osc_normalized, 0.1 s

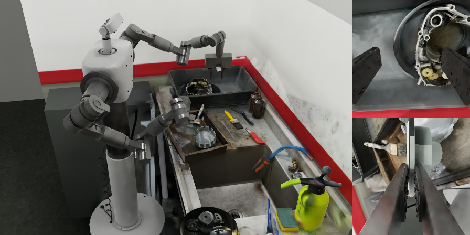R 395 -10 217, 13 63 -77, -7 -77 -64, 6. L 540 523 215, -4 21 -98, -99 -17 0, 66. Camera 502 -1558 1305, -9 82 -56, 99 11 0

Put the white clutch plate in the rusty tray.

[-0.048, 0.132, -0.022, 0.056, 0.012, -0.048, 1.00, 0.000, 0.000, 0.000, 0.000, 0.000, 0.000, -0.41]
